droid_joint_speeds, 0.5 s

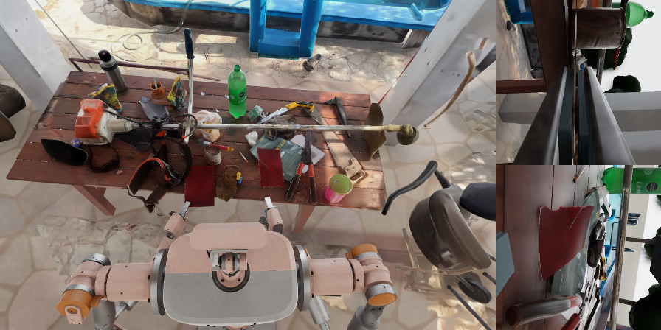R joints 70 -90 -114 -119 -30 32 -67, 359 -150 120, 93 16 -32, 32 5 95, 71. L joints -61 -82 118 -95 -8 -28 -74, 422 226 3, 91 -41 5, -6 -1 100, 1. Camera -133 -19 1316, 51 -4 -86, -3 -100 2

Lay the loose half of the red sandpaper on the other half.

[0.00, 0.00, 0.00, 0.00, 0.00, 0.00, 0.00, 0.11, 0.13, -0.11, -0.01, -0.24, 0.04, 0.17, 0.11, 1.00]
